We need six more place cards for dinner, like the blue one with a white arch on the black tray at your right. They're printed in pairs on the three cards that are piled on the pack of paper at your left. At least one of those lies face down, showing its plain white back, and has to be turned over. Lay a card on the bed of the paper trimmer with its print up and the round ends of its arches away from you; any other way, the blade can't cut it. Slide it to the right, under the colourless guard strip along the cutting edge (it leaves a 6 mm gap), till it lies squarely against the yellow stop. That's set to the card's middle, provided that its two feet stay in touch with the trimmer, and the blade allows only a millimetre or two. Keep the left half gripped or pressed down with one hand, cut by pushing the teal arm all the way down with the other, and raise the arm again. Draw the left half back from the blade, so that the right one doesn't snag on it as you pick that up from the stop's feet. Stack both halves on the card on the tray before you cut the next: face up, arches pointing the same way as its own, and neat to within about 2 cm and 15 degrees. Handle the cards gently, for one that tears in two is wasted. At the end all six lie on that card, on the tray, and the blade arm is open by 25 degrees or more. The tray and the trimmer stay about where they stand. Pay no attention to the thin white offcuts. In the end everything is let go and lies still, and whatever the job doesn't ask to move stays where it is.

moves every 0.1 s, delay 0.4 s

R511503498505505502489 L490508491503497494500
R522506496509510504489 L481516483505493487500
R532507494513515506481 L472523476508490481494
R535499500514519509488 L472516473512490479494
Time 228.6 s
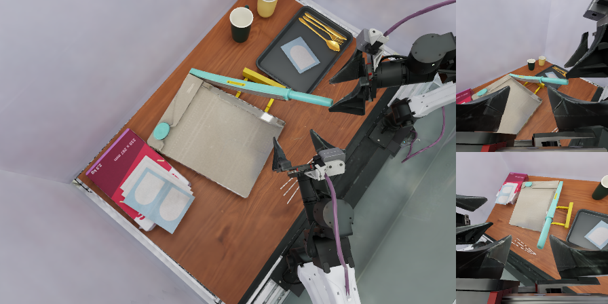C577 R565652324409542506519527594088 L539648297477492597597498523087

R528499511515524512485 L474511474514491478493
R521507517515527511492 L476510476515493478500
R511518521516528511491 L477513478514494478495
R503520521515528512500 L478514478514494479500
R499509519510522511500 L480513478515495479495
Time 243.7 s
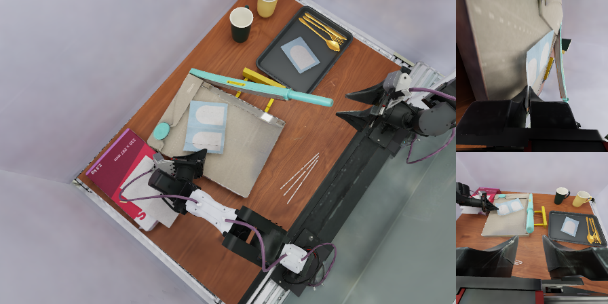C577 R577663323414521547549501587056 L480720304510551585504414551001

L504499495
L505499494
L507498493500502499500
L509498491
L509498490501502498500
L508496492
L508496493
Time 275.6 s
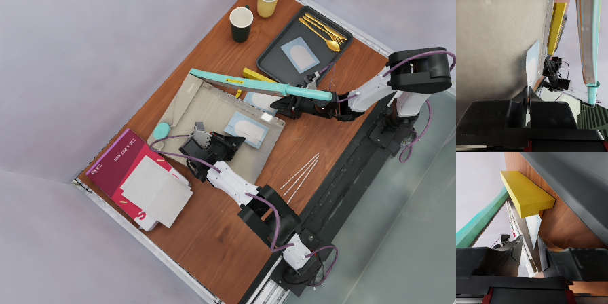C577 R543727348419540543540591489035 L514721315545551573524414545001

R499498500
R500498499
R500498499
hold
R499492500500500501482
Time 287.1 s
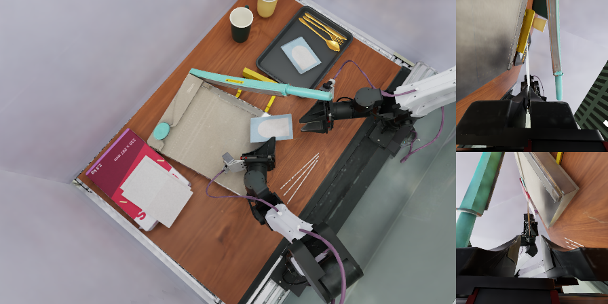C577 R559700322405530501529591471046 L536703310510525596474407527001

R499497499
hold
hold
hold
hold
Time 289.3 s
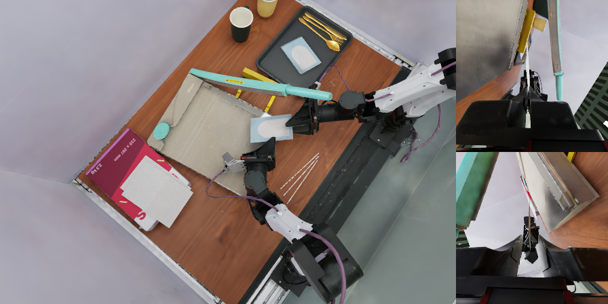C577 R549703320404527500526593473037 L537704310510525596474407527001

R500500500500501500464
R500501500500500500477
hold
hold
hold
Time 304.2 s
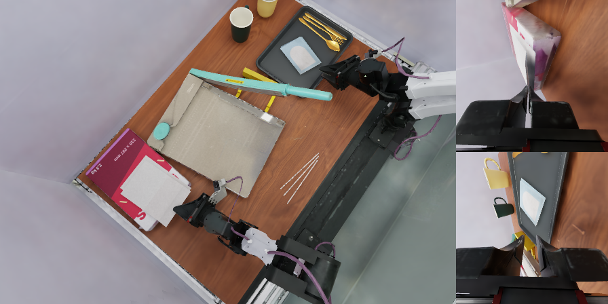C577 R589717380454550573540585467028 L458717256422538550532593479002

L508486500504500500504
L516473501507501499500
L524461501511501498500
L530462501512502495500
L534474502511503491500
L535486502510504487500
L536491502509504486500
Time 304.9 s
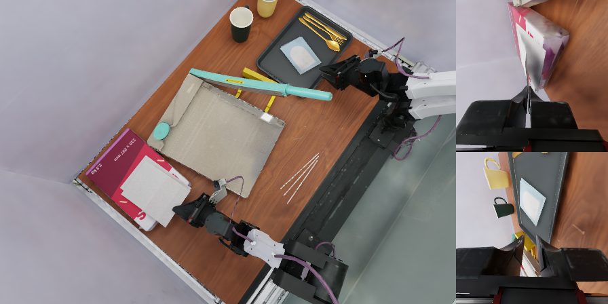C577 R589717380454550573540585467028 L459710255421533551529594483001

L535490503509505486500
L526500503506504487500
L516510504503503489500
L507517505500503490500
L504516505499502492500
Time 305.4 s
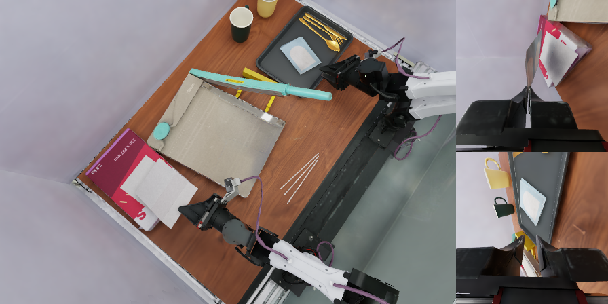C577 R589717380454550573540585467028 L469689255420522557526597499001

L502511505500502494500
L502507505500502496500
L501504505500502497500
L501501504
L500499502
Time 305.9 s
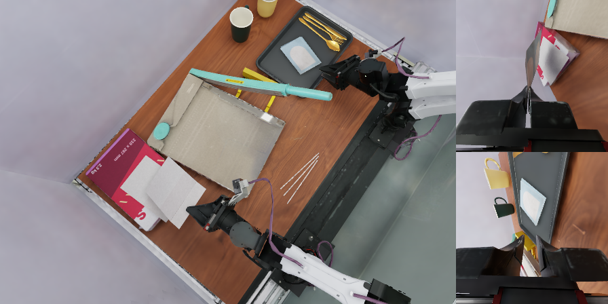C577 R589717380454550573540585467028 L473689255423525558533594502001

hold
hold
hold
hold
hold
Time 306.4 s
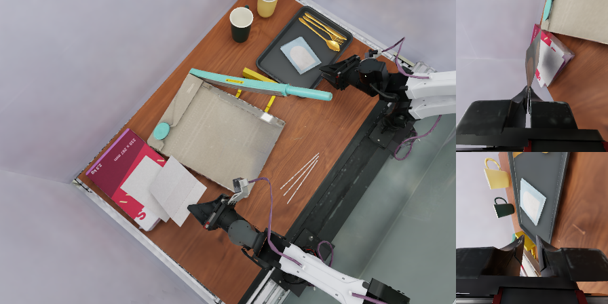C577 R589717380454550573540585467028 L474690256425528560536593502001

R500488492505495497500 L501494501504500494490
R500476483511491493500 L503490503507500487499
R501465475516487490506 L505485504510500481499
R504462474519487487506 L508485504512500477499
R509470475519488482508 L510492503512499474499
R512478476519489478500 L511498503511499471499
R513480477520489476506 L512503506511499470499
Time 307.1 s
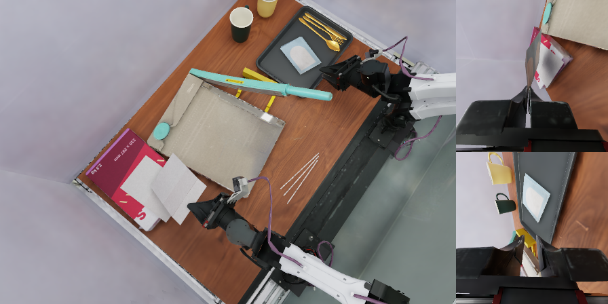C577 R587712376449546573541587474029 L474688258427530562541591505001

R513479478520489477500 L511506507511500469499
R514478479521490478506 L512509509511500469499
R513477480522490478500 L512508510511500469499
R513476480522490478506 L511506512512500470499
R513475481523490479500 L511505514512500471499
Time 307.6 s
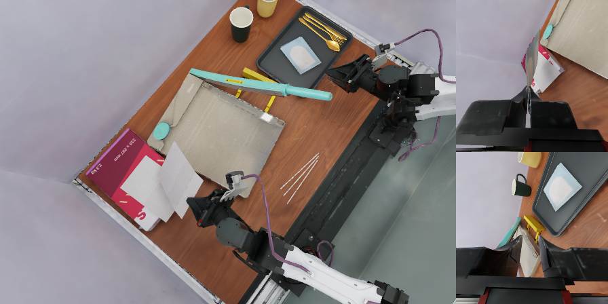C577 R585693363438533571552585507040 L475679262436538567565574519001

R513474482523490479506 L510504514512499471499
R512476483524490479500 L511504515512499471500
R510476483525490479506 L510502515513499471500
R508477483525490480500 L511502515513499471500
R503481482526490479505 L510503516512499471500
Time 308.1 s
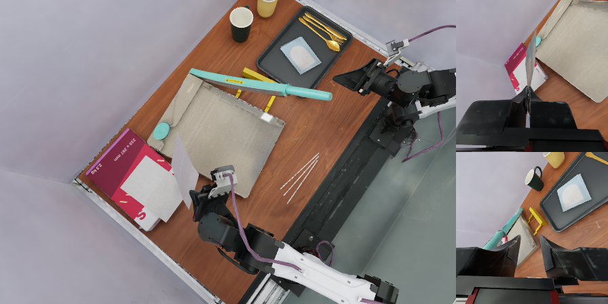C577 R586680352430527567559573533047 L476679267448546573582549527001

R500484481526489479500 L511503517512499471500
R494486480526489480500 L510505518511498471500
R490487479526489481500 L511507518510498470500
R485489478526488482500 L511509520509497470500
R481489476526488483500 L511510520508496470500
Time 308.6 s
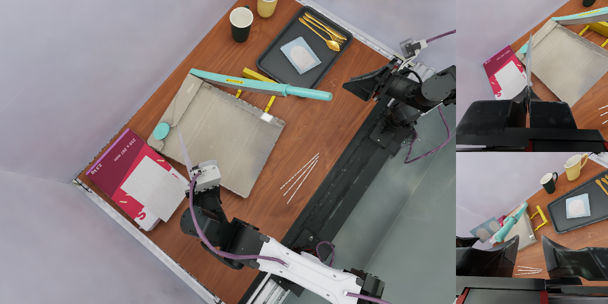C577 R585665341422521559560551562055 L478678274463548579593514535001

R477489474525487484500 L512511522507496470499
R475485472524486486500 L513511524507497470499
R483489482517489490500 L512511524507497471499
R491495490511492493500 L511512523507497471499
R498499497506495495500 L510513522507497471499
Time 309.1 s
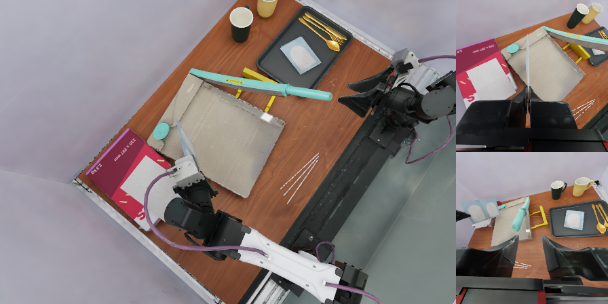C577 R578661329417521552555519581055 L479681281474550583589479540001

R500499499503497497500 L508512521507497472499
R500499499502498498500 L506512520508497473499
R500501499502498498500 L506513519508497474499
R500502499502498498500 L505515517508497474499
R500502499 L505516516508497474499
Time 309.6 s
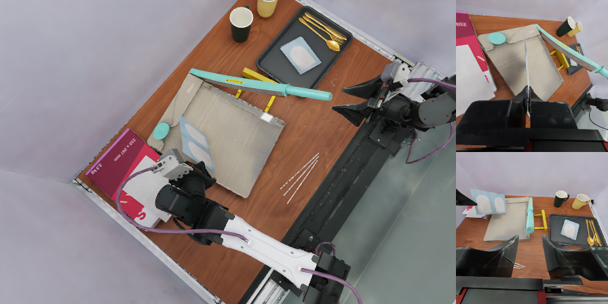C577 R573658325415520548550503587055 L481687289487551585573448543001

L505518514508497474499
L505521512508497473500
L506523511508497473499
L506526509507498472499
L506527508507497472499
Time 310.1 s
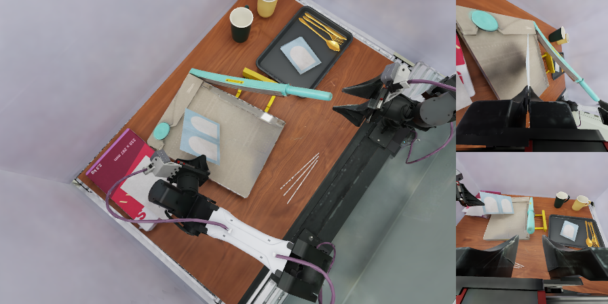C577 R573658325414521547548501588055 L481693294495548587552427543001

L505525507507497473499
L507526506505498476499
L506526506503498480499
L506527504498499487499
L507528502495500492499
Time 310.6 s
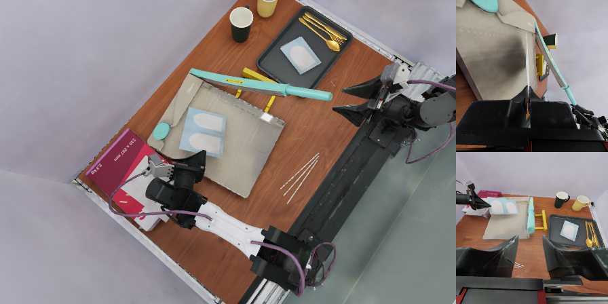C577 R573658324414521547548501588055 L481701299504542591523411540001

L508526500494501496499
L508520500495501497499
L507519500494501499499
L506519499493501500499
L505520499492501501499
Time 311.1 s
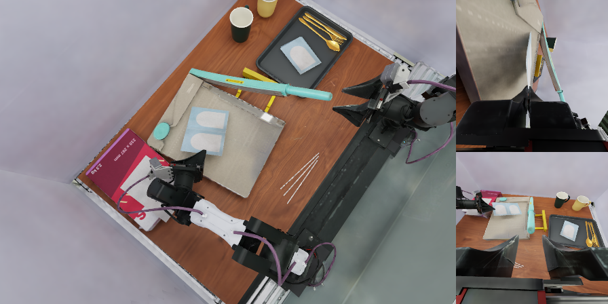C577 R573658324414521547548501588055 L481710301509540591504408540001

L504520499492501501499
L504519499492501502499
L504518499493501502499
L504517499493501502499
L504514499495501501499
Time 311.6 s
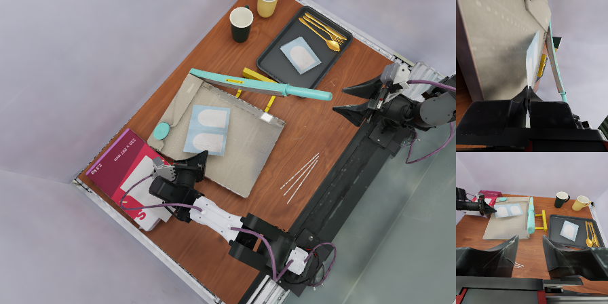C577 R573658324414521547548501588055 L482714302510544589502410544001

L503512498496501501499
L503510498496501501499
L503509498497501501499
L504508498497501501499
L504508498497501501499
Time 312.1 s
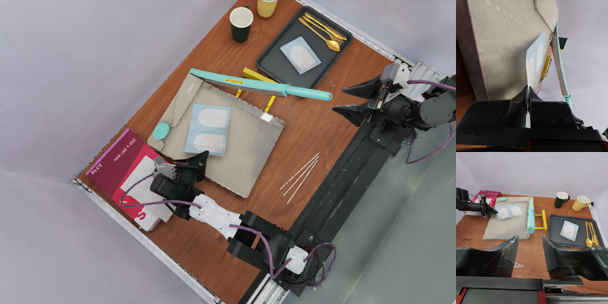C577 R573658324414521547548501588055 L482717302509548587503412548001

L504507498
L503506498
L503504499
L502503499
L502501499
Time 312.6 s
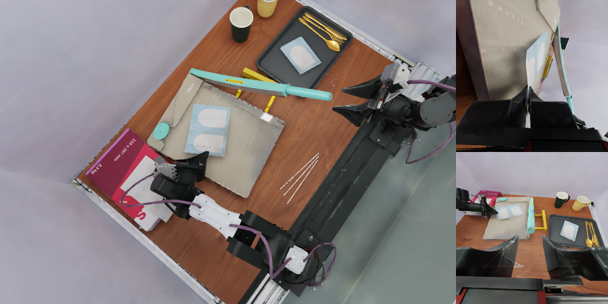C577 R573658324414521547548501588055 L482718302509550586505413550001

L501501500
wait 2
L507502503
L512503507500501500499
L517503510500502500499
L517501513500503501499
L515498513501503502499
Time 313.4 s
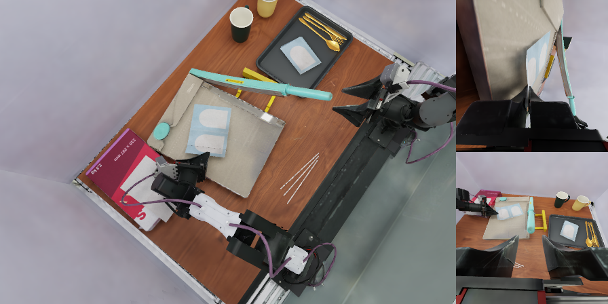C577 R573658324414521547548501588055 L483720301510551585505414551001

L516497513501504501499
L520498515501505500499
L524498517500506500499
L525499520500507500499
L524499522500507500499
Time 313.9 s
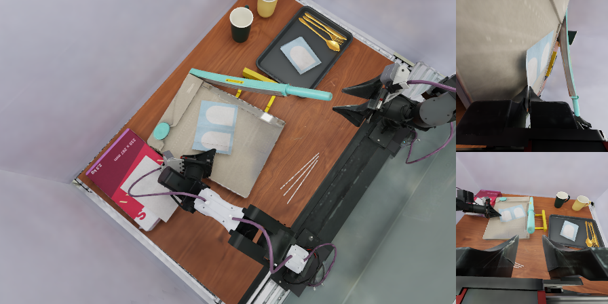C577 R573658325414521547548501588055 L488722305514552584507414551001

L522499523500507500499
L520499524500507500499
L520499525500507500499
L521499524500507500499
L524499521500507500499
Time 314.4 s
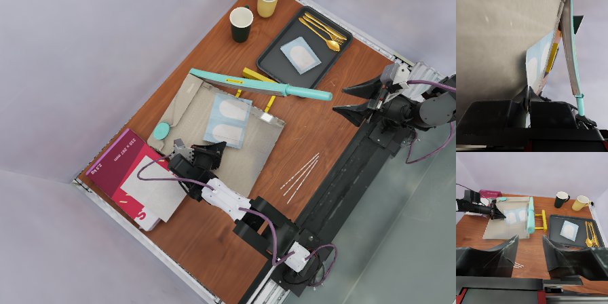C577 R573658325414521547548501588055 L498722312522552583512414550001

L524499517500507500499
L517499512500505500499
L514499509500504500499
L511499508500503500499
L511499507500503500499
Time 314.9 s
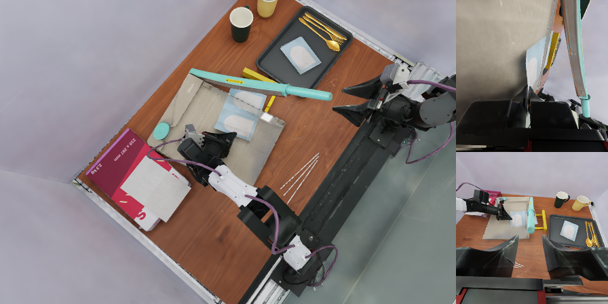C577 R573658325414521547548501588055 L508722321532551580518414548001

L511499507500503500499
L510499507
L508499506500502501499
L508499506500502501499
L509499506500503501499
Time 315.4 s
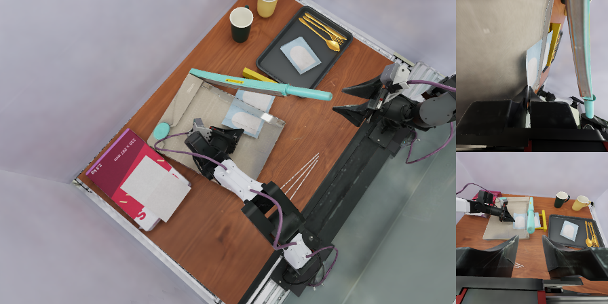C577 R573658325414521547548501588055 L514722324536551578520414547001

L509499506
L508499505
L503499503
L499499502
L498499502
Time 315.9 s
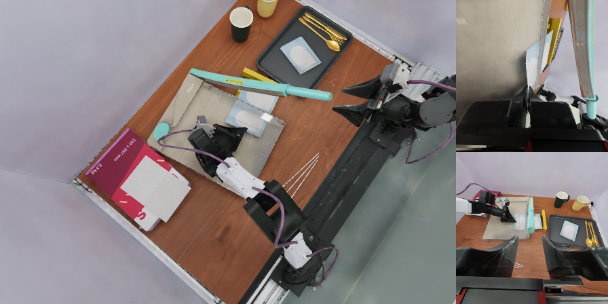C577 R573658325414521547548501588055 L517722325538551577522414546001

L498499502
L498499501
L499499501
L499499501
L499499501
L499499501
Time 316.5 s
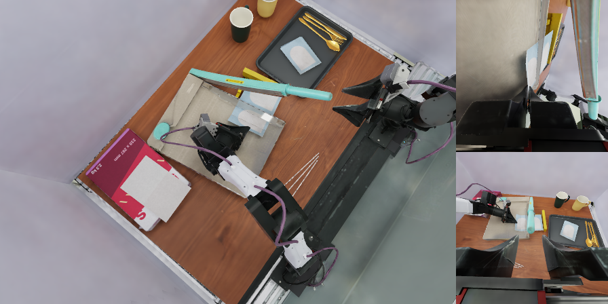C577 R573658325414521547548501588055 L518722325539552577522414546001

L499499501
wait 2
R495504503497500494500
R489509506494500489500
R483511506492499487500
R479511504490498487500
R480512500492496491489
R481510498493496495489
R482507497494496499492
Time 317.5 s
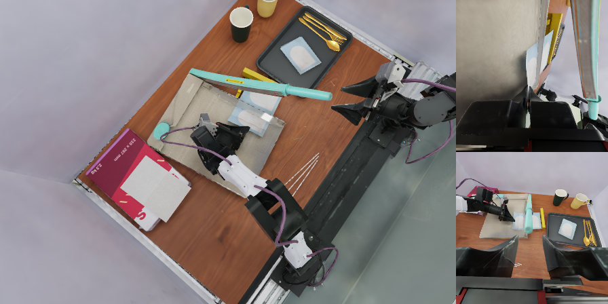C577 R572660328417528549551498586055 L518722326539552576523414546001

R485502496495496501500
R485500496496497502492
R484500496497497502492
R484502497498497502494
R483503498499497501500
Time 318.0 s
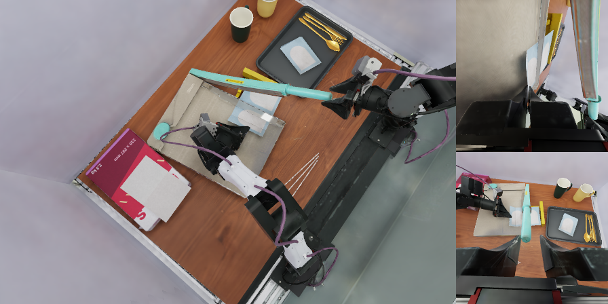C577 R568665330421538547550497586045 L518721326539552576523414546001

R483504498499497501500
R484503498499497501500
R487503497498498501500
R489501496498498502500
R491500495498498502500
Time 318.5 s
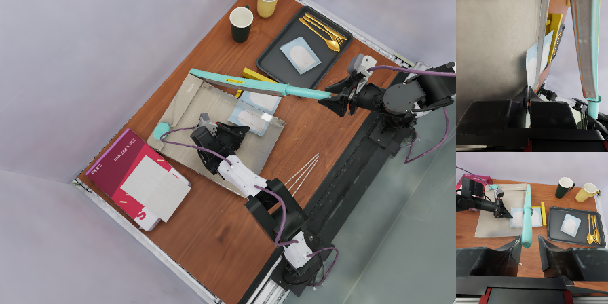C577 R565666331420538546550499587037 L518721326539552576523414546001

R491500495498498502500
R491501495499498501500
R492501496
R495501498
R498499499
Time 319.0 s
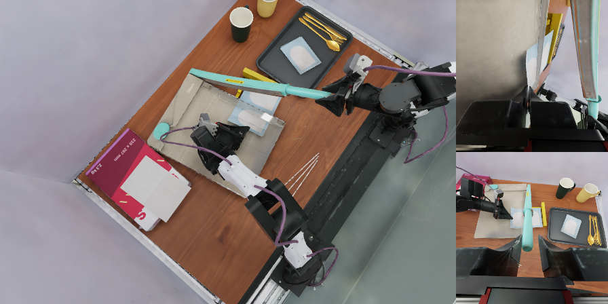C577 R564667331420539546550499587037 L518722326539552576523414546001

R499497500
R500498500
hold
hold
hold
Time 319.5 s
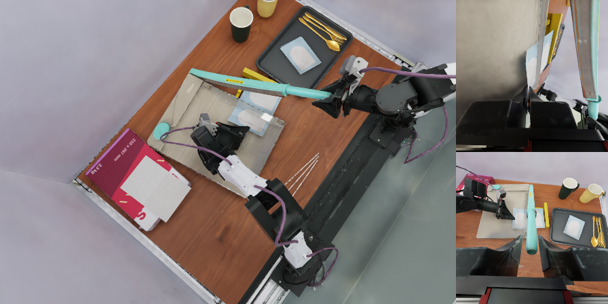C577 R562667330419538544548500588037 L518721326539552576523414546001

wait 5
L501500501
L502500501500501499499
L503500501
L505500502
L506500501500503499499
L507500501499503499499
L507501500499503498499
L507502498499503498499
L507502498499503498499
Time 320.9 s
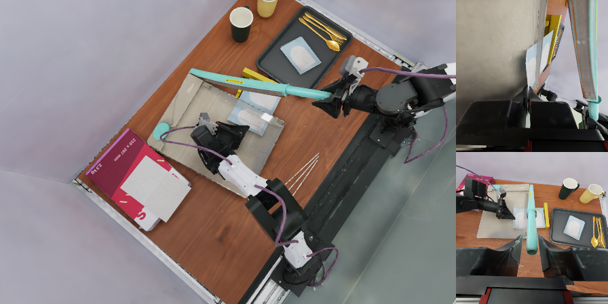C577 R562667330419538544548500588037 L517721326538552577524414546001

L507502498499503498499
L507502498499503498499
L506502498499503497499
L506502498500503497499
L506502498500502497499
L506501497500502497499
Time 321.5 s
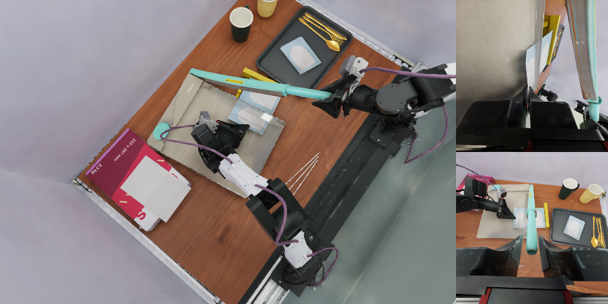C577 R562667330419538544548500588037 L518721327537552577525415546001

L506501497499501497499
L506501497499501497499
L505501497499501497499
L504501497
L503502498
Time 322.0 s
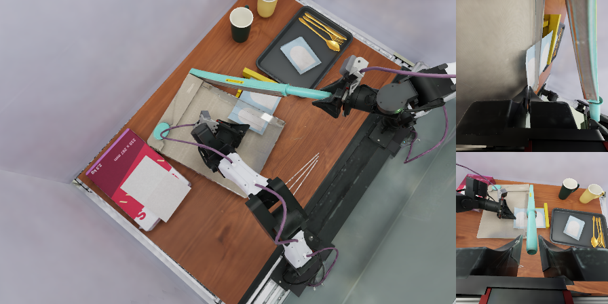C577 R562667330419538544548500588037 L518721327538552576525415546001

L502502498
L501502498
L501502498
L501502499
L501502499
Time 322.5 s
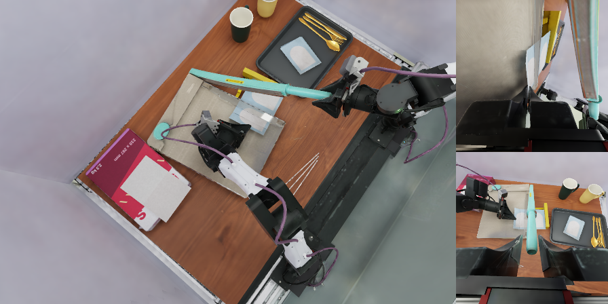C577 R562667330419538544548500588037 L519721327540551576524414545001

hold
hold
R500500501499500501493
R500500500499500500492
R500500500500500500494
hold
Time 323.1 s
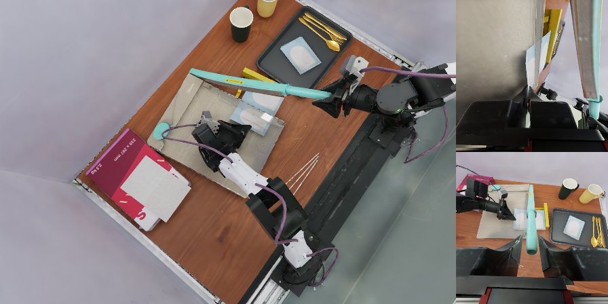C577 R562667330419538544548500588037 L519721327541551576524414545001

hold
hold
R500500500500500500493
R500500500500500501493
R500500500500500500495
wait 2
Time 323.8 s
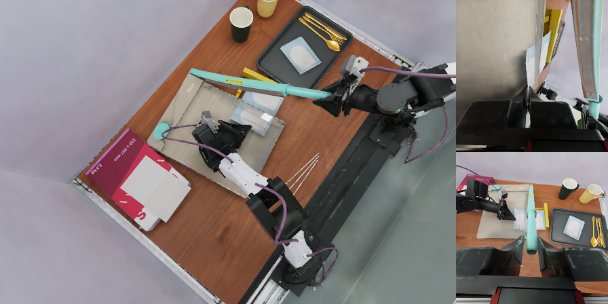C577 R562667330419538544548500588029 L519721327541551576524414546001

hold
R499500498499499501489
R499500498499499501489
R499500498499498501491
R499500498499498501491
R499500498499499501491
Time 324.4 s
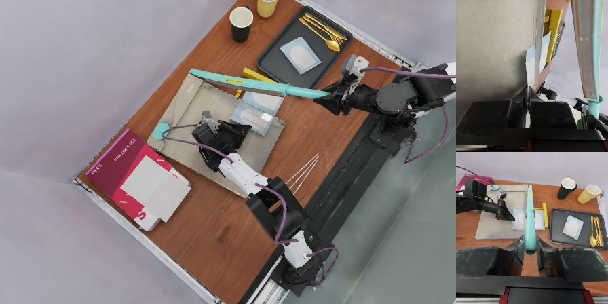C577 R562667331420538546549499587023 L519721327541551576523414546001

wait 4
R505514495498499499490
R511527492497499498490
R514534491497499497490
R517543490497501494490
R518549490497501492490
R518550490497501491490
R518554490497501491490
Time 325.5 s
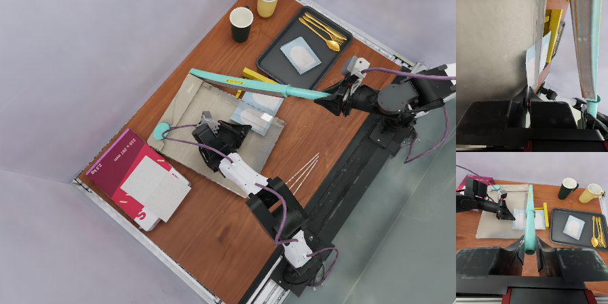C577 R564670330418537544548501588022 L519721327541551576523414546001

R517556490497501490490
R516554491498501491490
R514555491498501491490
R513555492498501491490
R511551493498501492490
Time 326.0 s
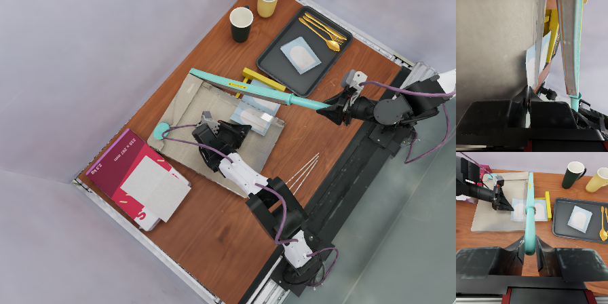C577 R568682328420541543548502588022 L519721327541551576523414546001

R510553493498501492490
R508552494497501492490
R507549495497501493490
R505536496498501495490
R503530496498501496490
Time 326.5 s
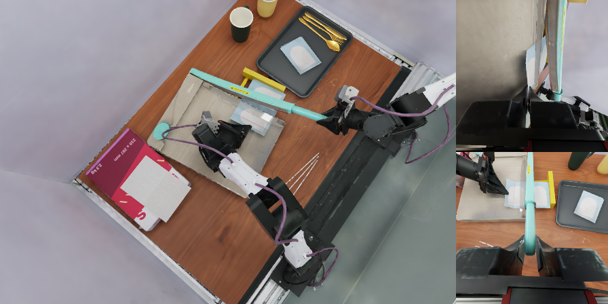C577 R574700325423548541548501588022 L519721327541551576523414546001

R502526497498501496490
R502525497499501496490
R502523497499501497490
R502520498
R501518498
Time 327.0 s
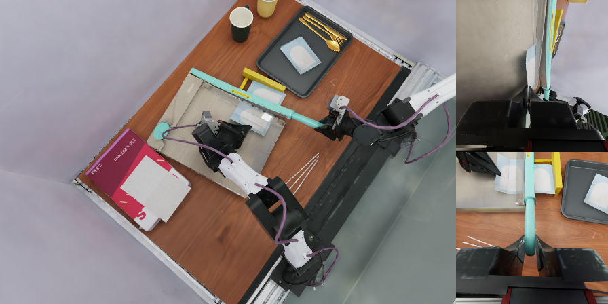C577 R575712324426553540548501588022 L519721327541552575523414546001

R501516498499501498490
R501516498
R501515497
R501513498
R501510498
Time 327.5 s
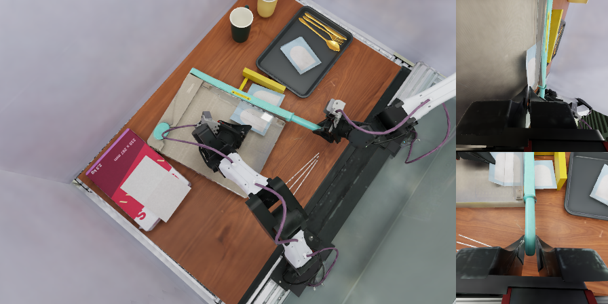C577 R576718323427555540548500588022 L519721327540552575524414546001

R501507498
R501506498
R501506498
R501506498
R501506498
